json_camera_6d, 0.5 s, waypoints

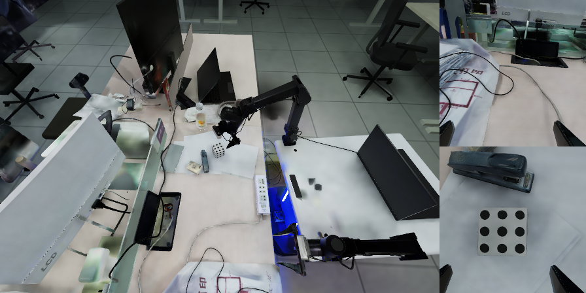R 25 -31 1033, -41 66 63, -42 -75 51, 88. L 217 382 709, -99 7 9, -1 -86 51, 88. Camera 945, 0 -56 -83
{"right": {"position": [0.025, -0.031, 1.033], "rotation": [-0.809, 0.054, -0.585, -0.422, -0.746, 0.515], "gripper": 0.088}, "left": {"position": [0.217, 0.382, 0.709], "rotation": [-0.114, -0.506, -0.855, -0.012, -0.860, 0.510], "gripper": 0.088}}

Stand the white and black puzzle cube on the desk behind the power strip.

{"right": {"position": [-0.008, 0.020, 1.078], "rotation": [-0.808, 0.053, -0.587, -0.422, -0.747, 0.514], "gripper": 0.088}, "left": {"position": [0.217, 0.382, 0.709], "rotation": [-0.114, -0.506, -0.855, -0.012, -0.860, 0.510], "gripper": 0.088}}
